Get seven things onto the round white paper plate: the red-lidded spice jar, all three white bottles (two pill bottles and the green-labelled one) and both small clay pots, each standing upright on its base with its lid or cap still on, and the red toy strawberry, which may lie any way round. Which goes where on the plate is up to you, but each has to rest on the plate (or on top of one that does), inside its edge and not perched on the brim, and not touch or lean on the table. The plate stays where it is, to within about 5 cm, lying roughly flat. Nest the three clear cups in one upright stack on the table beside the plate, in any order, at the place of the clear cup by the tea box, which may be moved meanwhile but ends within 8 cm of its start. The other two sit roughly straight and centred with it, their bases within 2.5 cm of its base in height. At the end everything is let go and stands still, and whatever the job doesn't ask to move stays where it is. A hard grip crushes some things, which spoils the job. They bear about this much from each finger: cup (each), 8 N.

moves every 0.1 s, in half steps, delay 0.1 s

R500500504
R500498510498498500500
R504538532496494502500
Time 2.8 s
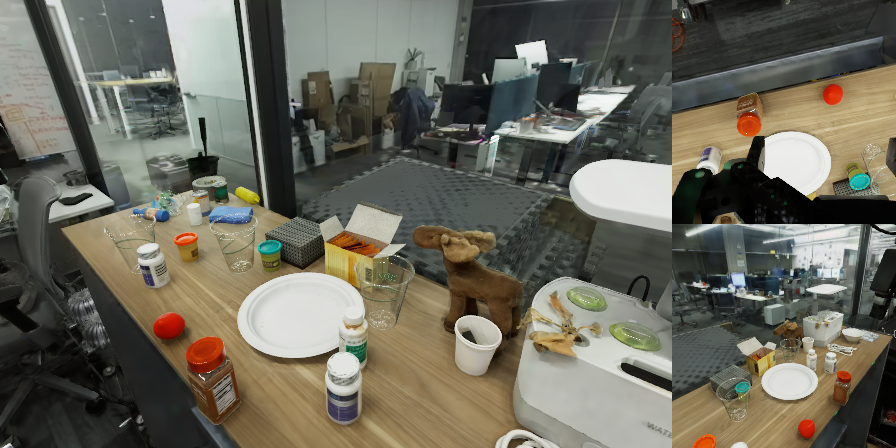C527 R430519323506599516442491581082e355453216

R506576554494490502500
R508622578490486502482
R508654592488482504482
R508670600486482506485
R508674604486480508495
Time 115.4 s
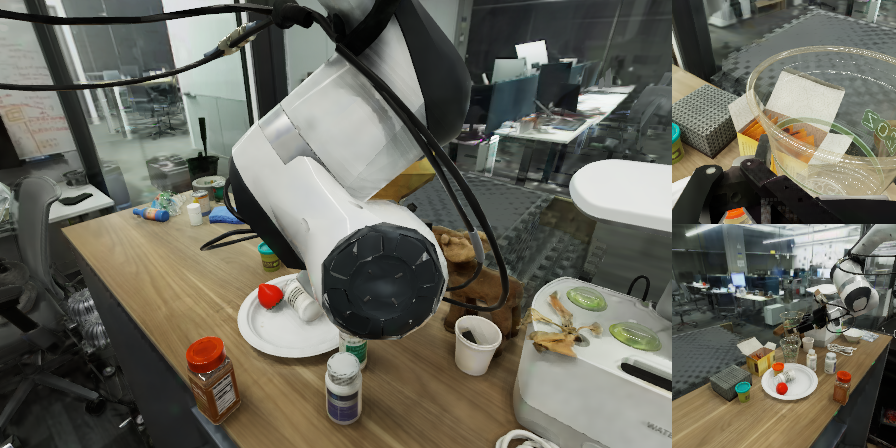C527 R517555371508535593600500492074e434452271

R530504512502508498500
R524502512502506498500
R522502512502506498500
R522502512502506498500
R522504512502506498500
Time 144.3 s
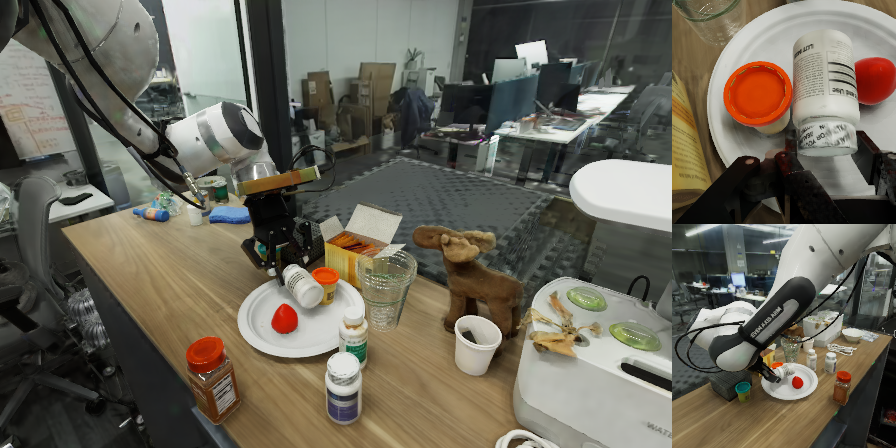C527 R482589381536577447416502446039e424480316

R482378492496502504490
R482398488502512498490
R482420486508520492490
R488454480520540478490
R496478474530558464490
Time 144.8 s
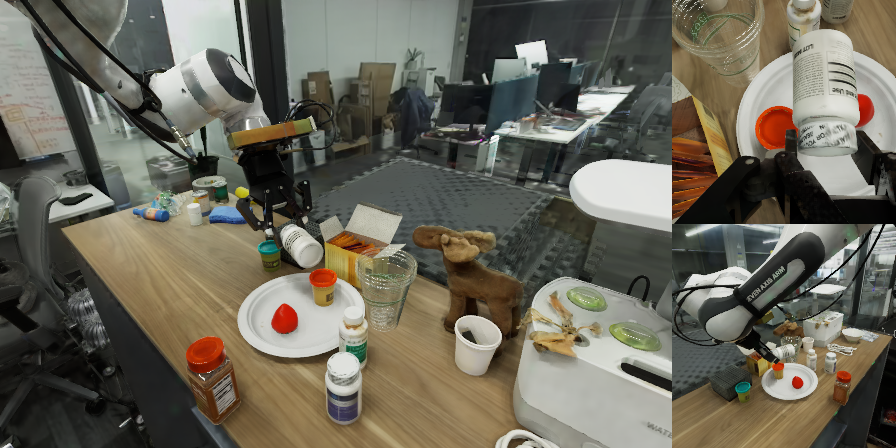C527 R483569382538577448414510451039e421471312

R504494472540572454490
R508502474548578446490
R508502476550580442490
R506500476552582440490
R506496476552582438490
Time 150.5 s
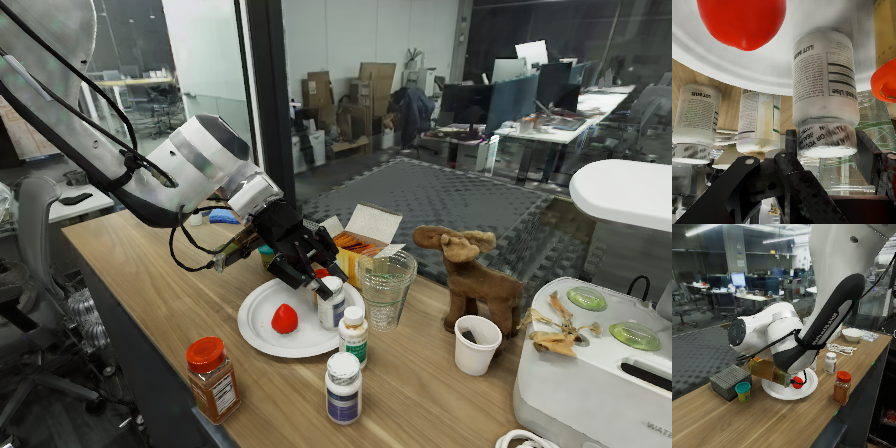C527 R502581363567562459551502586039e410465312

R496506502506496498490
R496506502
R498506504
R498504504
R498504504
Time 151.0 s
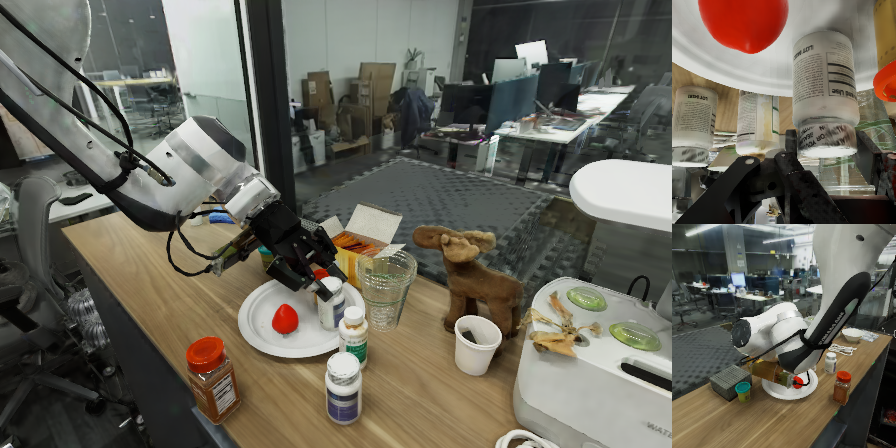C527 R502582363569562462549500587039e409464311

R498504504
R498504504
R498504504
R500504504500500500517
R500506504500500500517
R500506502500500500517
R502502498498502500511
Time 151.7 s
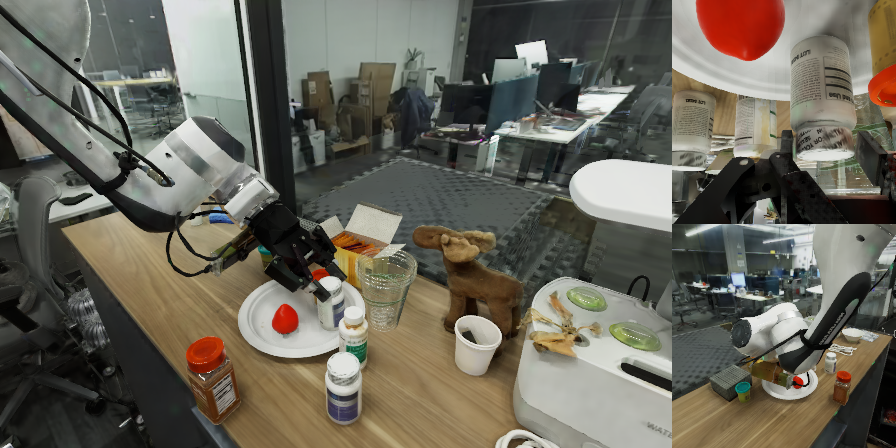C527 R502582364569563463548499588049e409464311

R500490498
R494480504
R480458512
R466440518
R458422520496500502500
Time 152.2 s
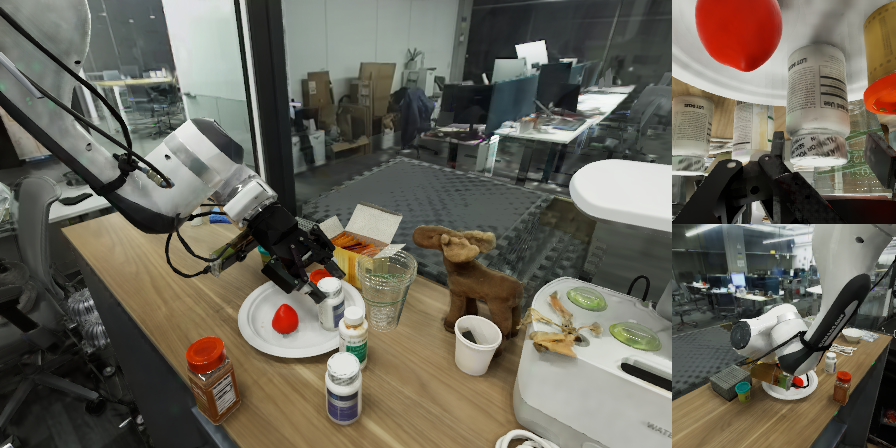C527 R501582365569563464548498588056e409464311

R454410520496498504500
R454426526492480518500
R454448532488466530500
R448472540484448542514
R446490548484436550514
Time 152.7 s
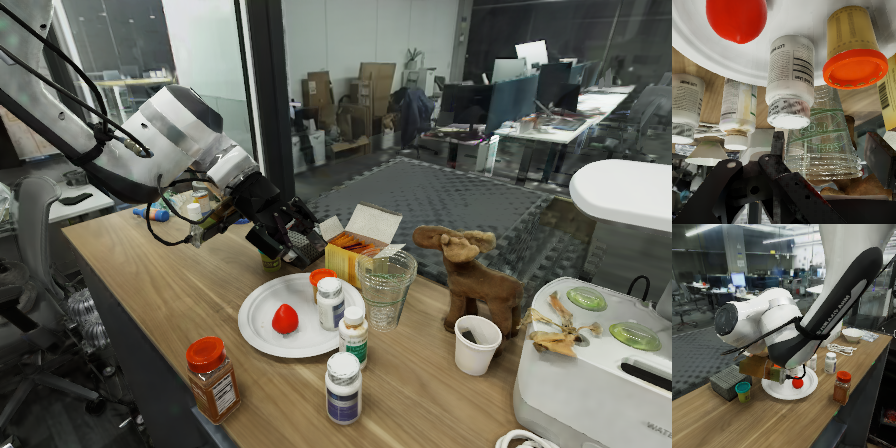C527 R493572374569566471536503593058e406459307

R444498554484428556512
R446498556484424558500
R446496558484422556500
R446496560484420556500
R446496564484420554500
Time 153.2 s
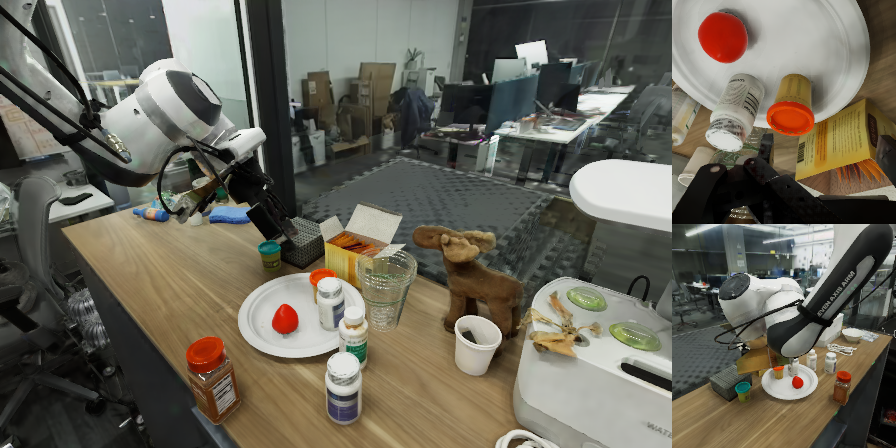C527 R482575388552585492487517598070e410455301

R446496568484420554500
R450498576486418554500
R452504580486418554500
R458528576484424552500
R462548574484428550500
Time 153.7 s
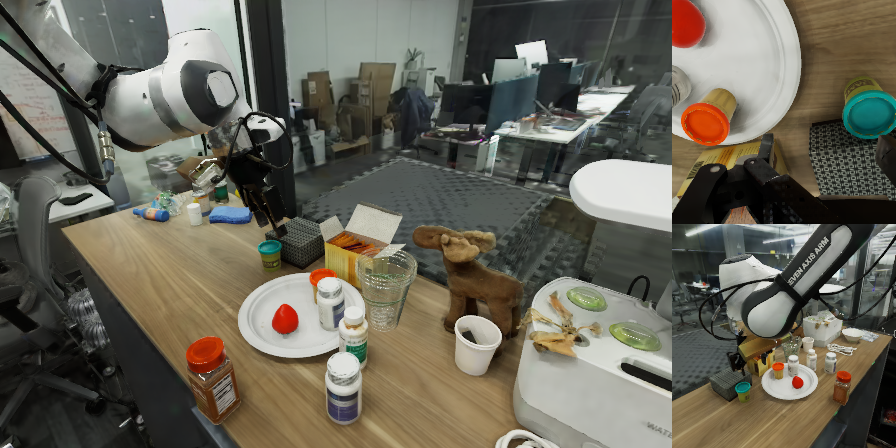C527 R470575400521598503436512576070e418457299

R474552560488446538500
R484548546492464530500
R494530530496480520500
R498510516496488514500
R500496508498494510500
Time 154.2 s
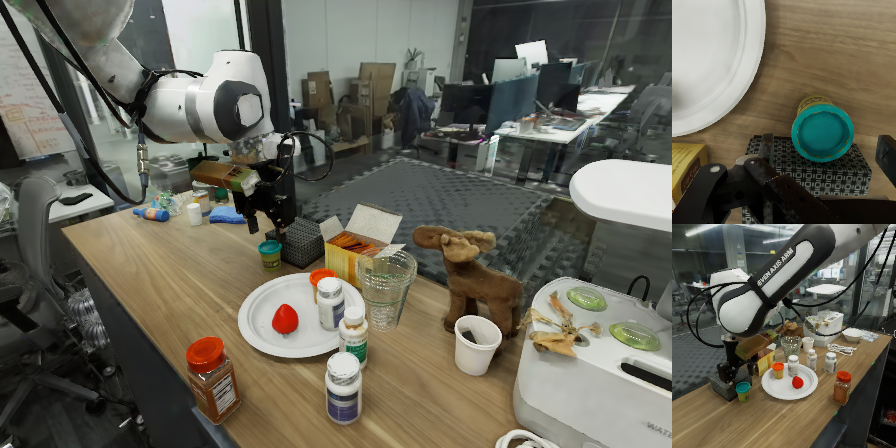C527 R466583408504600501416502555070e426467305

R500488504498496508500
R498488500498498508500
R498490498496498508500
R500494498498498506500
hold
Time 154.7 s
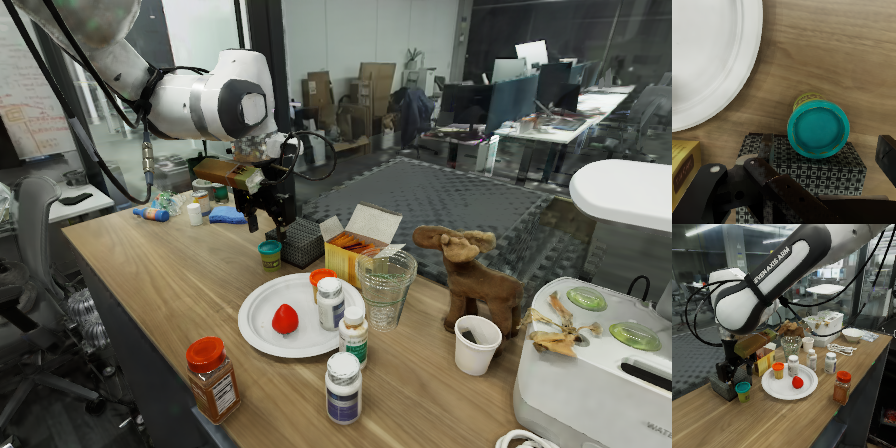C527 R466582409501600501416500554070e427469306

hold
hold
hold
hold
hold
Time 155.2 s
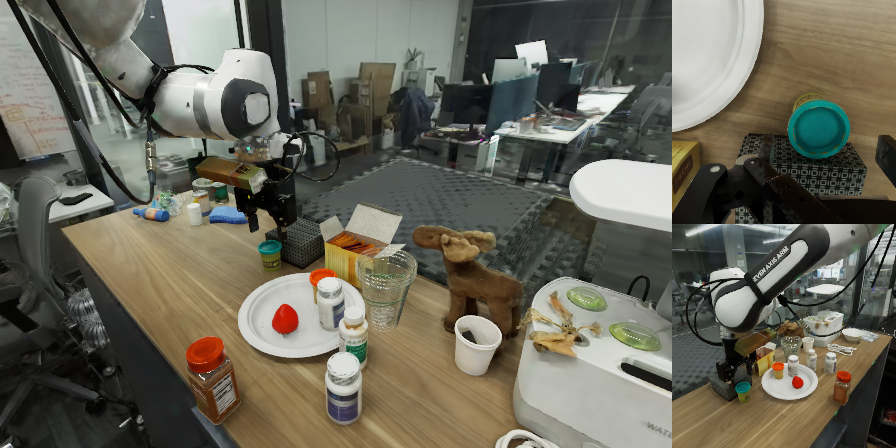C527 R466583409499600500415499553070e428469306

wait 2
R502506500
R502516500
R502534502
R504548502
R506550506
R508546510
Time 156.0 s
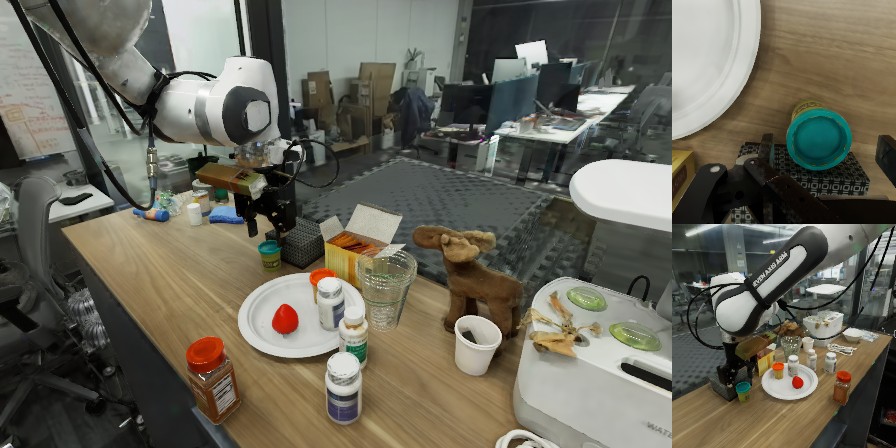C527 R465586409498600499415499553070e428471307

R512532510
R512520510502500494500
R514510508502500494500
R512506508502500492500
R512506508502500492500
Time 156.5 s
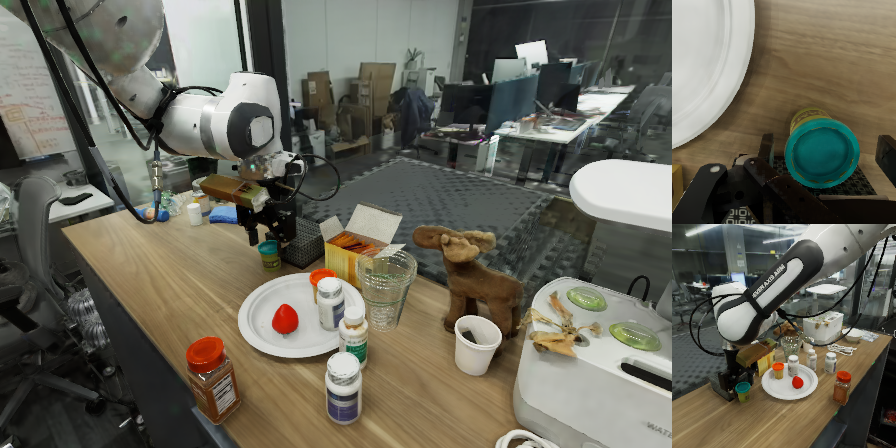C527 R465591409497600499415498553070e429474308

R512506506502500492500
R512506506502500492460
R512506506502500492460
R510502504500498494460
R506498502500500496460
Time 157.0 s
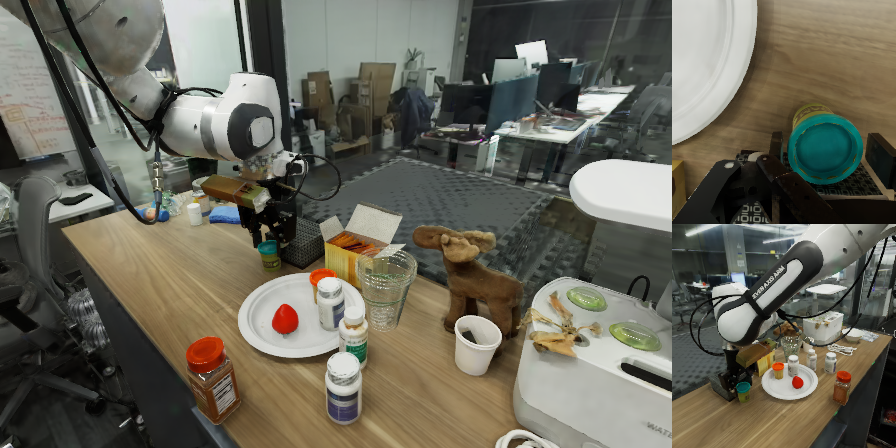C527 R465592409498600500415499553054e429474308

R502484498500500496460
R500472494500500498460
R506438480500512498460
R512404464500522498490
R528396434498548498490
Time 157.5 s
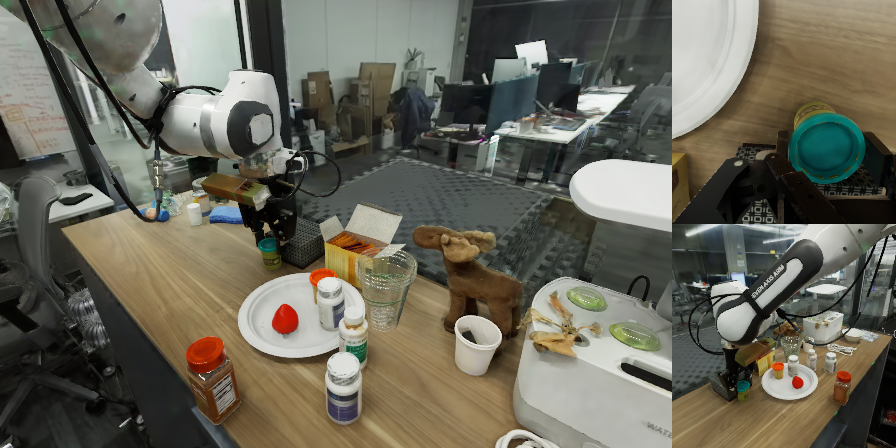C527 R467589410500600501416499554050e429472308

R538402402498572502490
R547426378496588504490
R549448366496598506490
R543468370498596506490
R534478380498592504490
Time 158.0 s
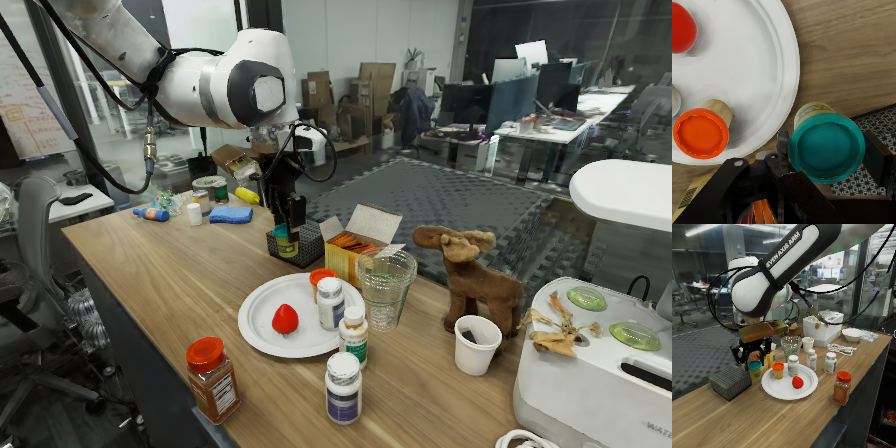C527 R479576398502600501449500586050e426463300

R516490410500570504490
R502502436502550504490
R488502460502528504490
R482498474502516504490
R482492482502510504490
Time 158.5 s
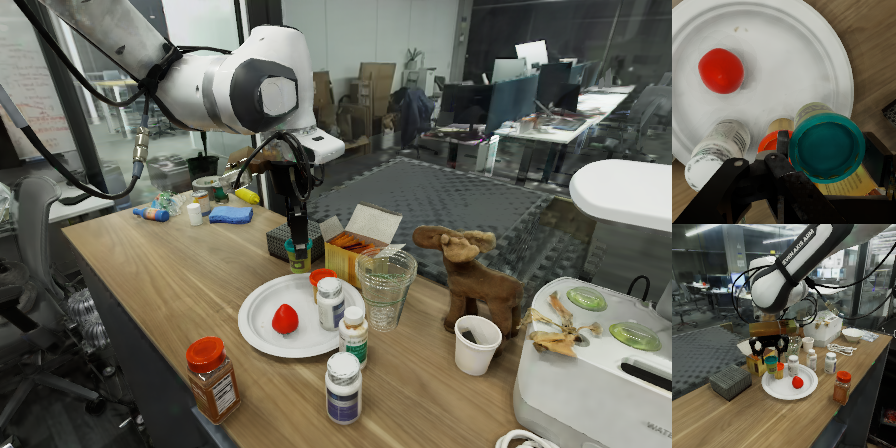C527 R485577385501600499482502598050e425459296

R482488486504508504490
R484488486504506502490
R484488486502504502490
R486488484
R490490488
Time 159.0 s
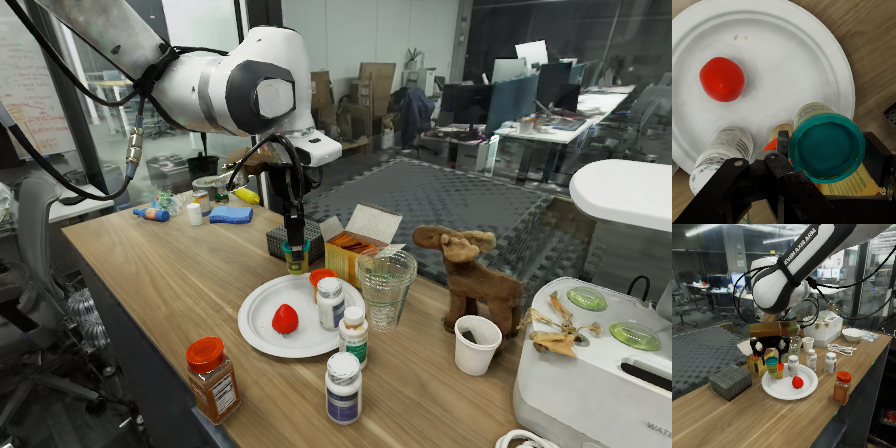C527 R484576384501600499485501599050e425458295

R494494494
hold
hold
R502504504
R502504504
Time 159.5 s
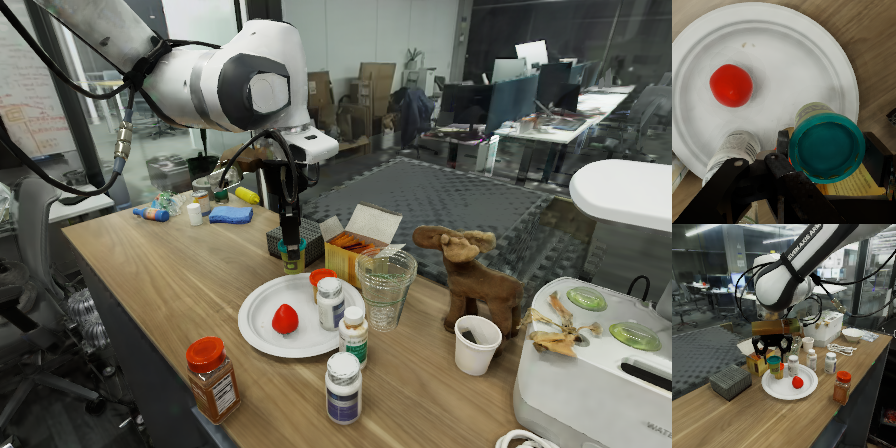C527 R483575383500600499486501599050e423456294

R502504506
R502504506
R502504506
R502504504
R502504504
R504504504
R504508504
R504510504
R504528502
R504544502
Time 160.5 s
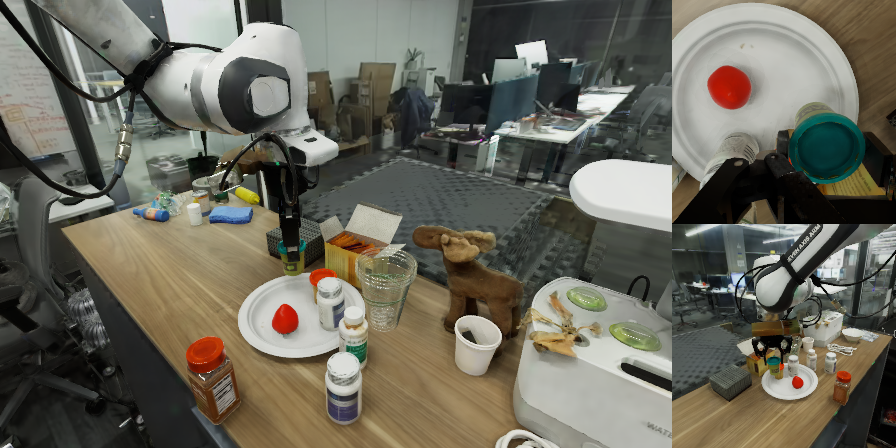C527 R482576383500600500486500599050e424457294

R504560500
R504572498
R504568496
R506558494
R506536494
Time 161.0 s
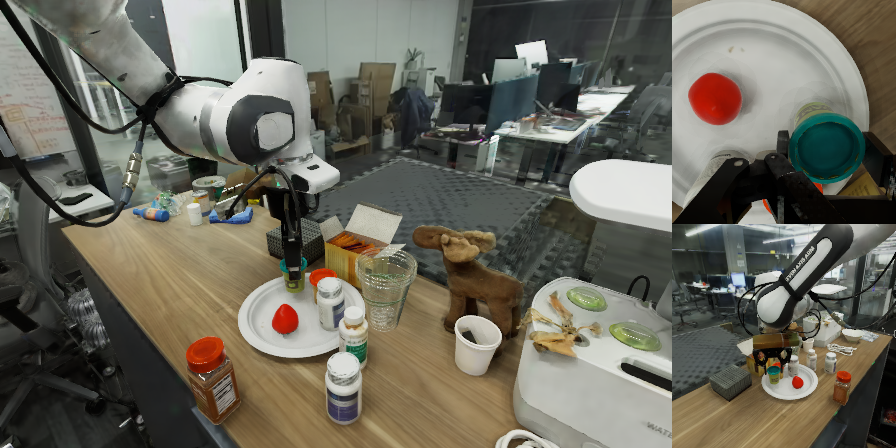C527 R482587384499600500486500599050e427460297

R508520494
R508506494
R508498494
R508498494
R508500494
R508500494
R506498494
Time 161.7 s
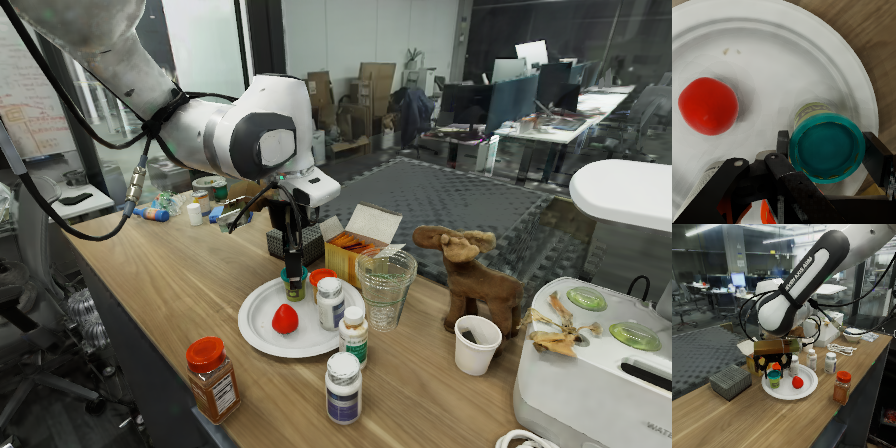C527 R482591383499600501486499599050e428462298

R504498496
hold
hold
hold
hold
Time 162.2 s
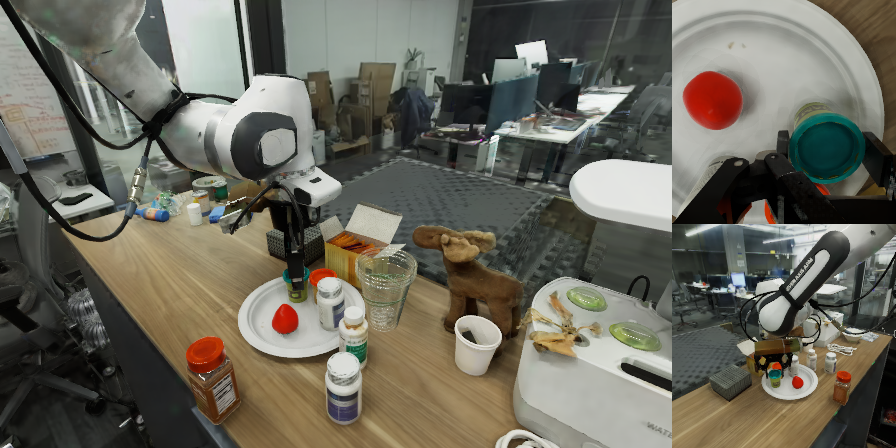C527 R483591383500600500486500599050e428462298

hold
hold
hold
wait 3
R500498498502500502514
R500498498502500502513
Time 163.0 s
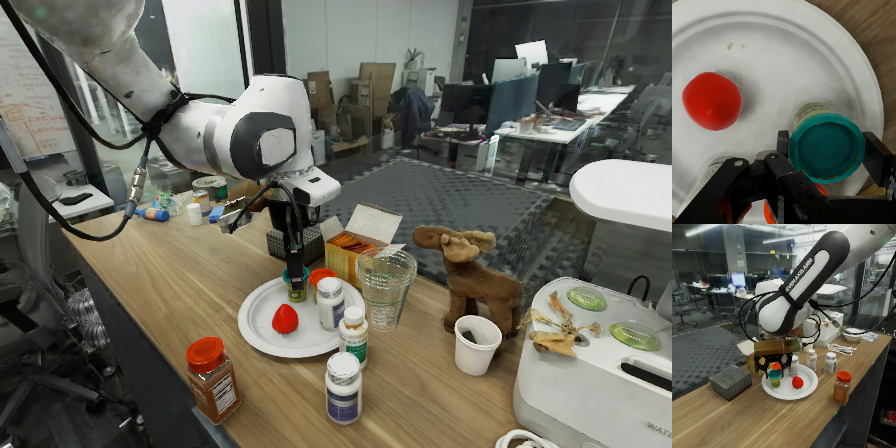C527 R483591383500600499486501599050e428462299

R498490496502500502513
R496482494502500502507
R494458490
R490438486
R492414474498496504500
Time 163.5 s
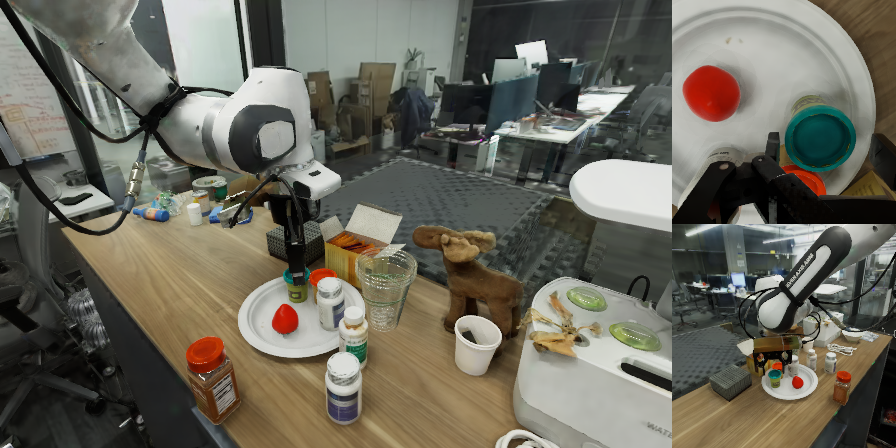C527 R484587384502600501486499599063e427461297

R496396464498494506500
R522404424498476506484
R546422390498462506484
R569450354498448508487
R581472334498440510500
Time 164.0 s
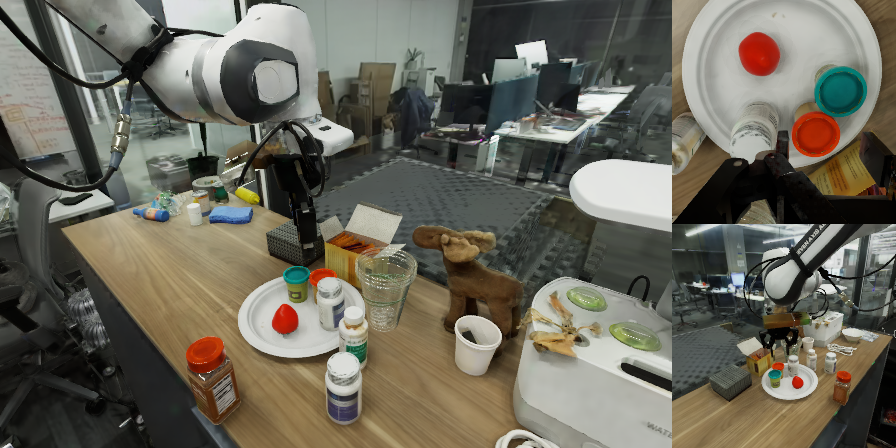C527 R491570375504600500475501597048e423453289

R577500338498438510500
R571520350500438510500
R542530396502452508500
R520532438504466508500
R500524480504480506500
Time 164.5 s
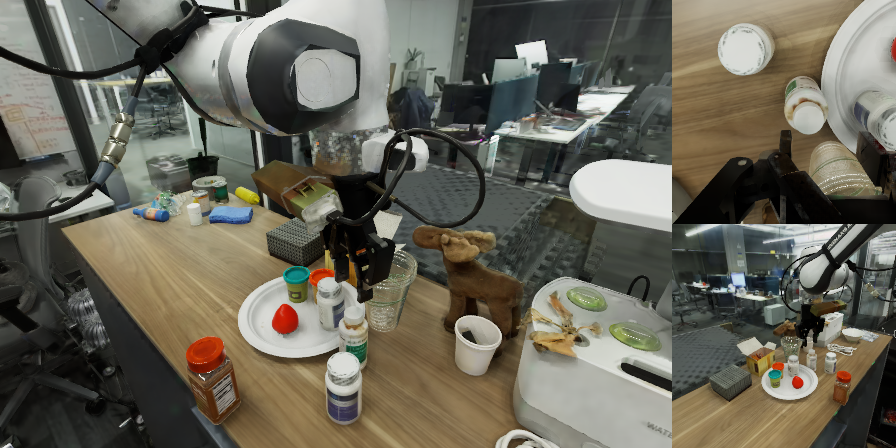C527 R509570345502600498444503583046e426449278

R490514504504488504500
R488510512506492504500
R490508512506494504500
R492508510506496504500
R492508510504496504500
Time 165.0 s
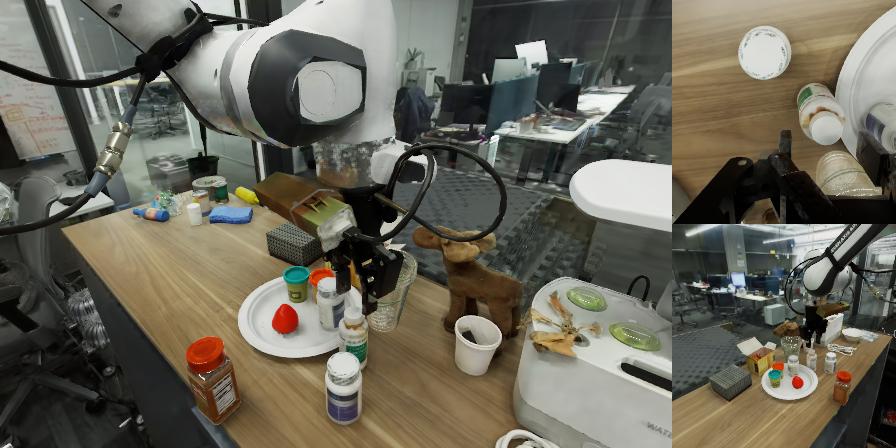C527 R509571343501600498440502580046e427449277

R494506508
R498506506
R500504504
R502504500
R504504500
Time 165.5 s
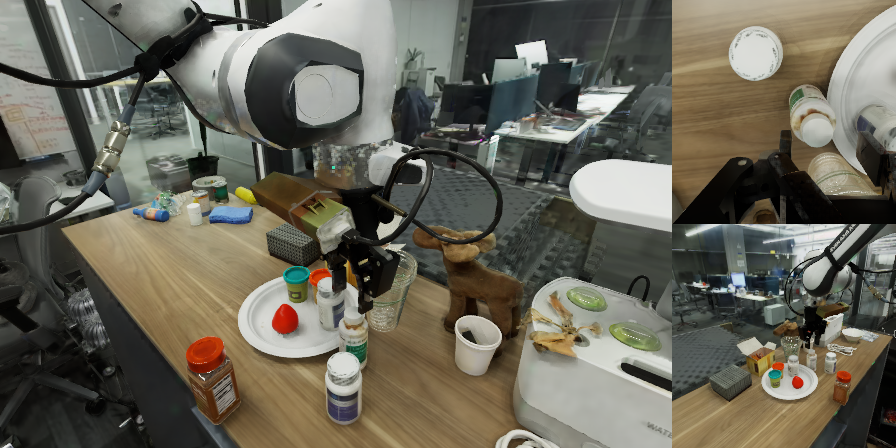C527 R507572344500600500438500579046e427449277

R504504500
R502502502
hold
hold
hold
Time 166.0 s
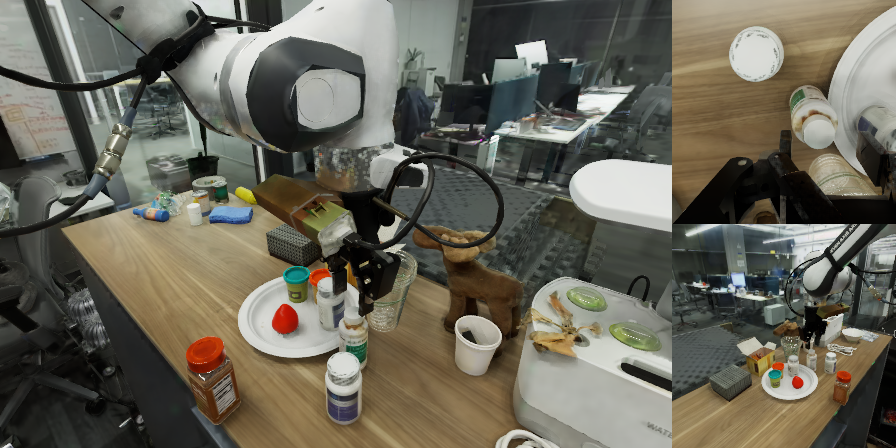C527 R508572344499600500438500579046e428450277

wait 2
R504506502
R504516502
R506532502
R506544502
R506544502
R508538500
R508524498
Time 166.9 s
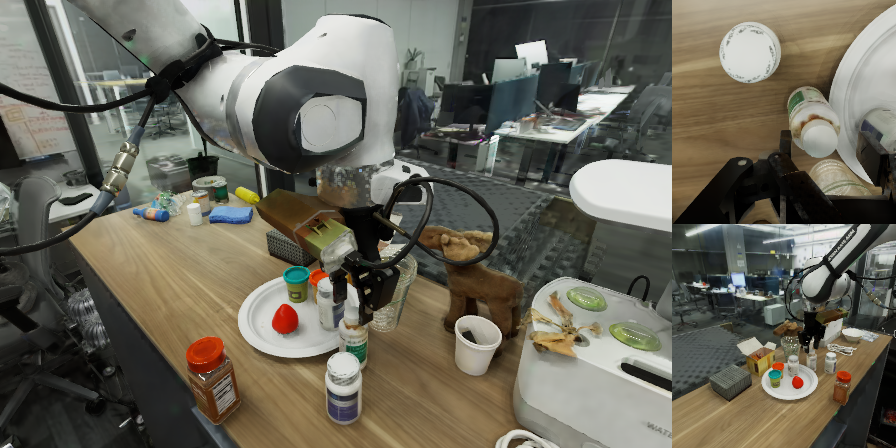C527 R508578345499600500438499579046e430452278

R508514498
R508506496
R506502496
R506502496
R506502496
R506502496500500498460
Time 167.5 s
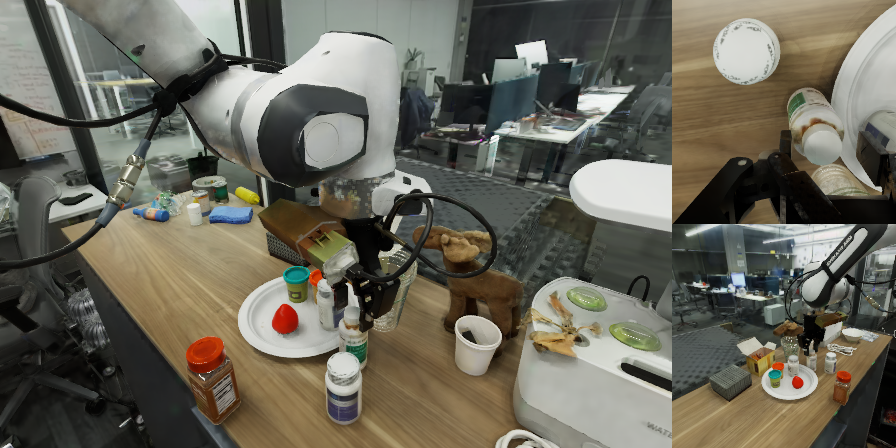C527 R508580345499600501438499579046e431453279

R506502496498500498460
R504498496498500498460
R504496496498500498466
R498484492498500498473
R494472490498500498474
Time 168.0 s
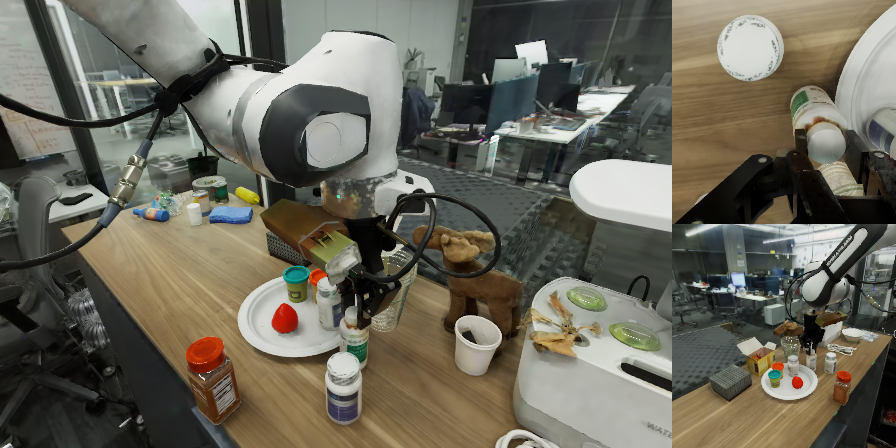C527 R509580345499600501439499579026e431453279

R492442486498500498474
R490412482
R478372494498506500490
R466342506498514502490
R434336552498536502490
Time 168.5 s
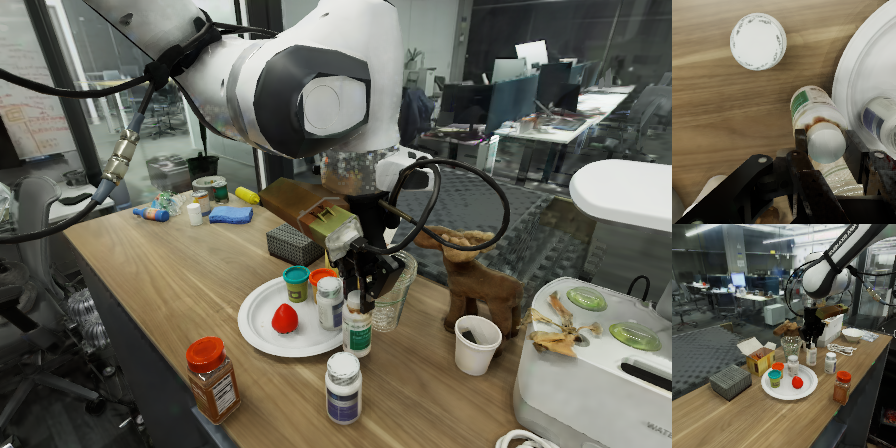C527 R510571345501600501439500580026e427450277

R402342594498556504490
R379394626498570504490
R371444637498576504490
R400508604498562504490
R432552566496546504490
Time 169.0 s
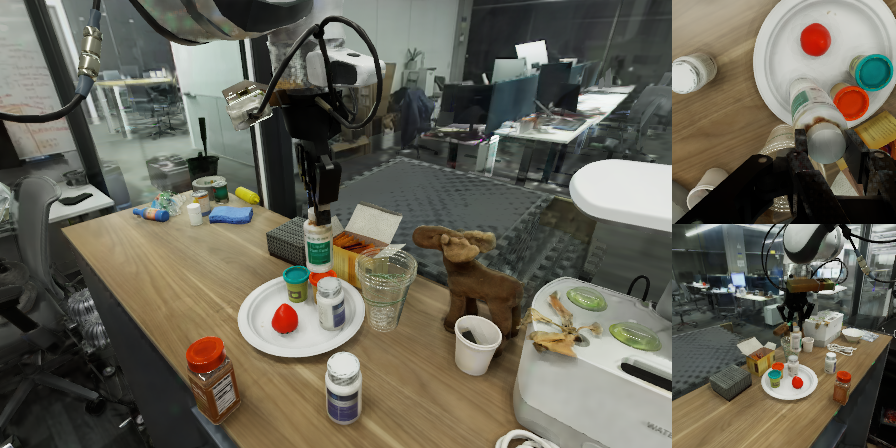C527 R494549365502600502470499595026e418445278

R472560526496528504490
R496552508498516502490
R506530498498510500490
R504510498498506498490
R502496498
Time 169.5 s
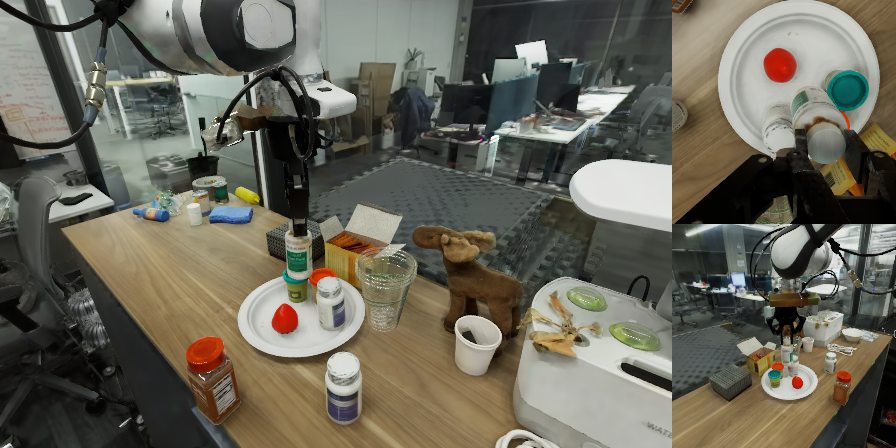C527 R488558371499600500484499599026e419448282

R500492498
R500492498
R500492498
R498492498
R498494498
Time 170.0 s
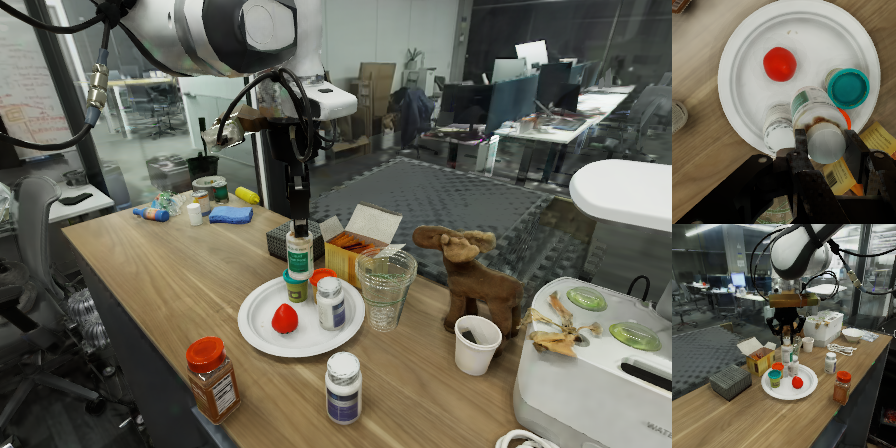C527 R488558371499600500486500599026e419448283

R496494498
R496496496
R496496496
R498496494
R498498494
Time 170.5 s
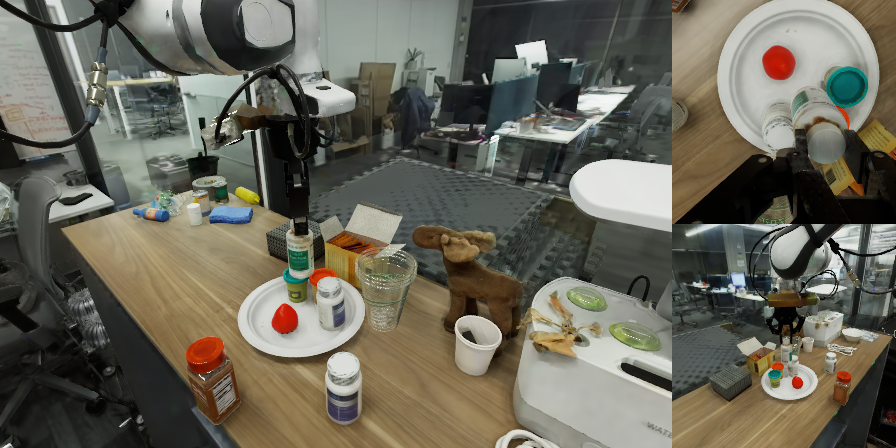C527 R488557371500600500486500599026e419448283

R498500494
R496502494
R496502494
R496502496
R496500496
R496500498
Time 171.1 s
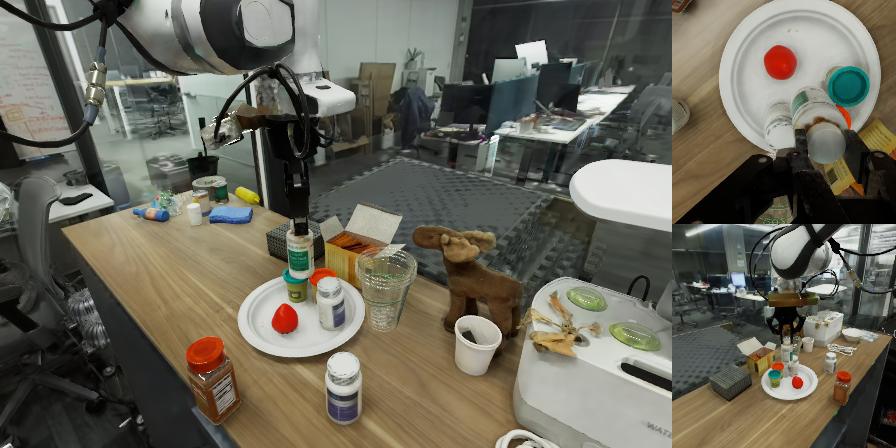C527 R488557371500600500486500599026e419448283

hold
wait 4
R502506500
R502512500
R502540498
R502564500
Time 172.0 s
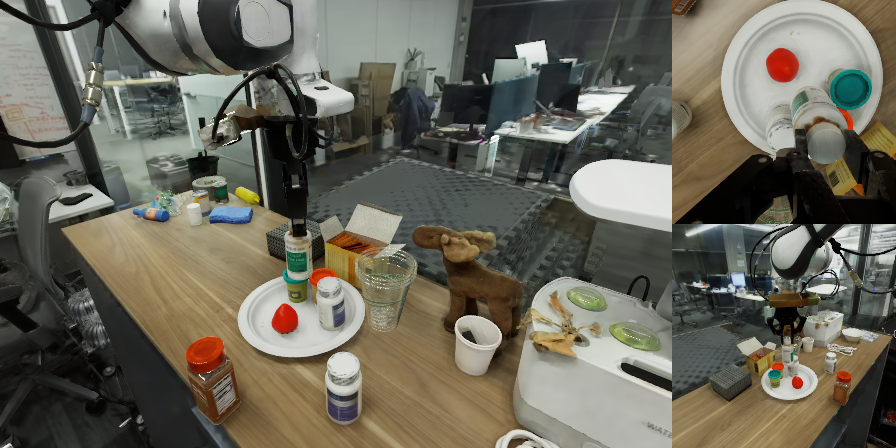C527 R487558370500600499486501599026e419448283

R506590502
R510608508
R512606510
R514596512
R512568514
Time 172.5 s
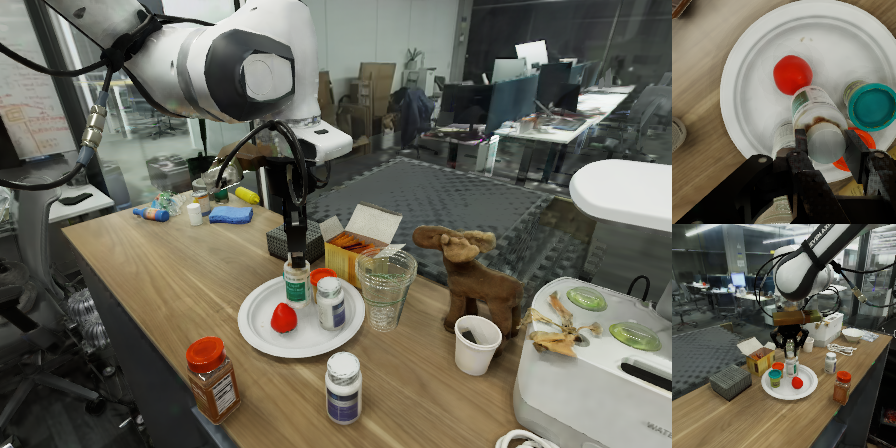C527 R487572368499600498486502599026e422450285

R510548514
R510526516
R512514518
R512510516
R512510516
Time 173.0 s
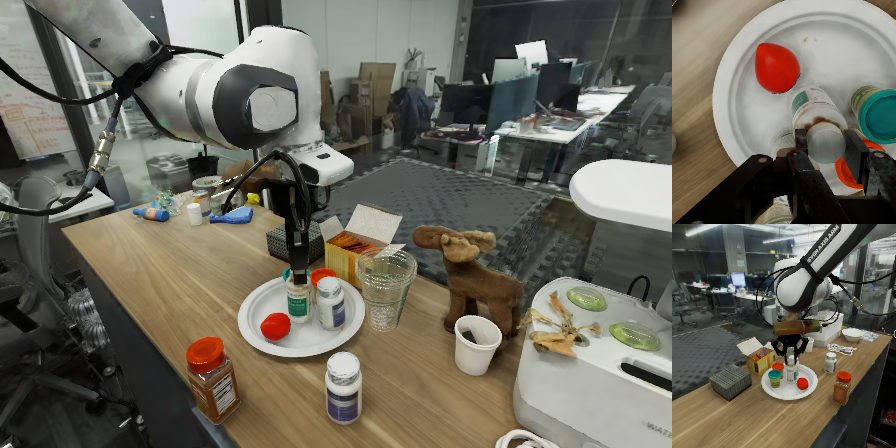C527 R487578368499600498486502599026e424452287

R512510516
R512510516
R510512514
R508510510
R506508508
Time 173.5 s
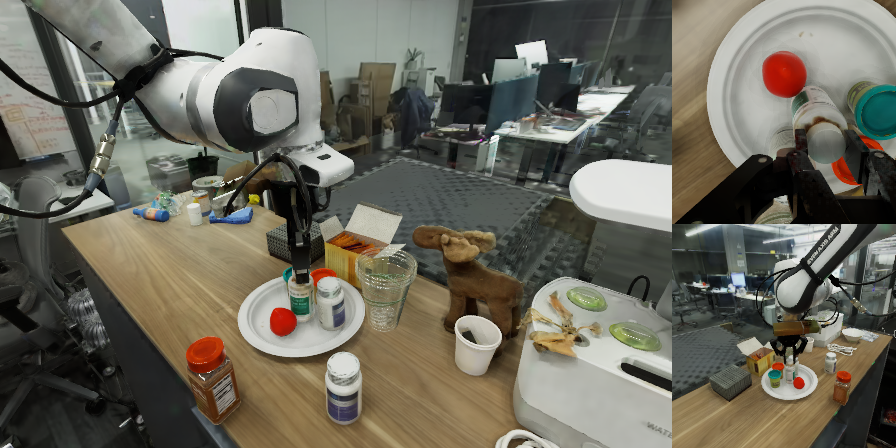C527 R487578369500600500486500599026e424453288

R504502506
R504498504
hold
hold
hold
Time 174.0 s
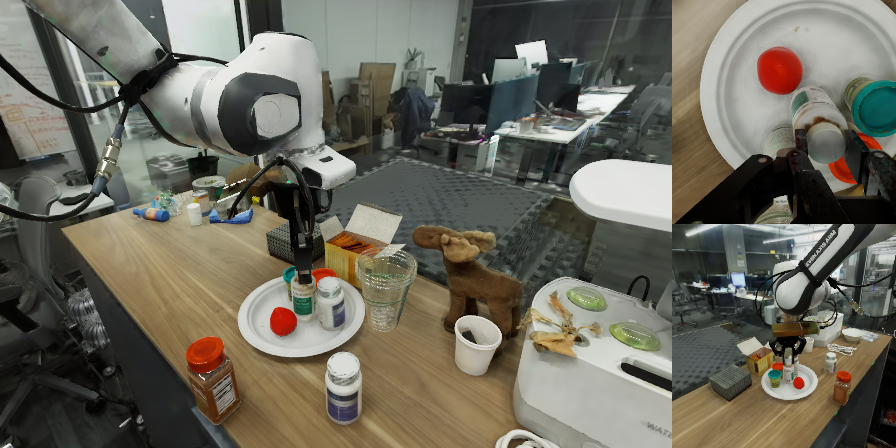C527 R488579370500600500486500599026e425454288

R498500498
R496500498
R496500498
R496500496
R498500496
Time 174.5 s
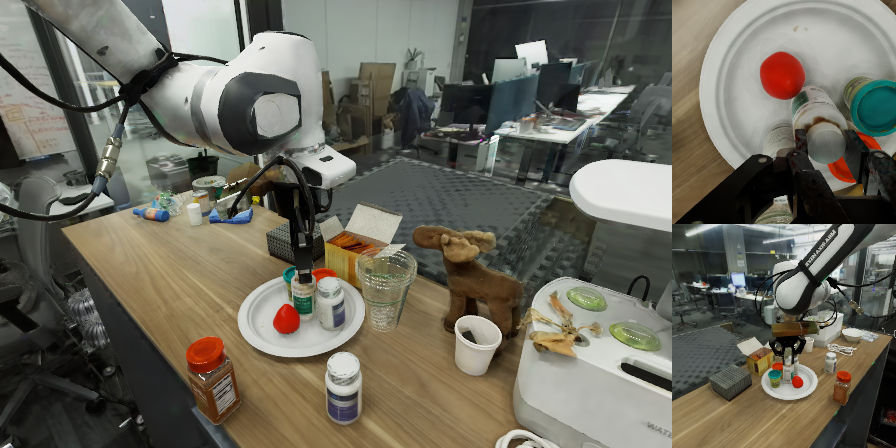C527 R488579370501600500486500599026e425454288

R498500496
R498502496500500502514
R498502496500500502513
R496494496500500502513
R496484494500500502506
R494460492
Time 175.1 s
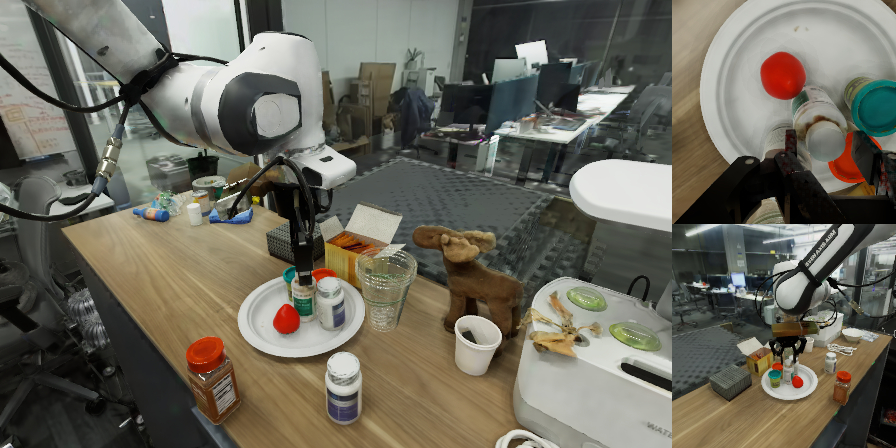C527 R488579370500600500486500599039e425453288

R492436490
R496432476500498502500
R500436464502494502500
R518458418502482502520
R535478374502472502520
